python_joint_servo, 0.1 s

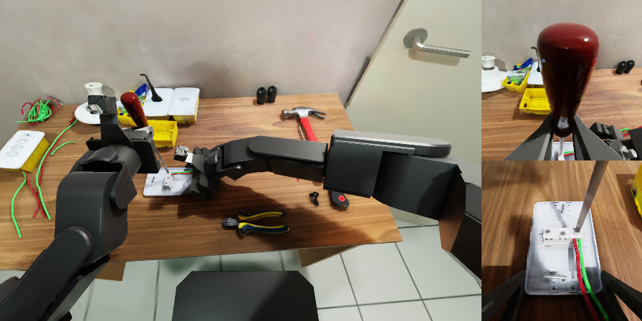R joints -48 10 88 -74 -45 20 23, 472 160 16, 0 77 -63, 100 0 0, 79. L joints -2 -29 -27 132 8 38 -51, 487 209 196, 93 -2 -37, -2 -100 1, 18. Torso joints 40. Base. Camera 215 22 525, 53 0 -85, 0 -100 0
right.servo_j([-0.846, 0.169, 1.537, -1.286, -0.788, 0.354, 0.395])
right.gripper.move(0.079)
left.servo_j([-0.030, -0.506, -0.474, 2.296, 0.148, 0.656, -0.892])
left.gripper.move(0.018)
torso.move(0.040)
base.move(0.000, 0.000, 0.000)

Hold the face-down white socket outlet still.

right.gripper.move(0.075)
left.servo_j([-0.058, -0.647, -0.432, 2.314, 0.389, 0.535, -0.762])
left.gripper.move(0.000)
base.move(0.000, 0.000, -0.001)
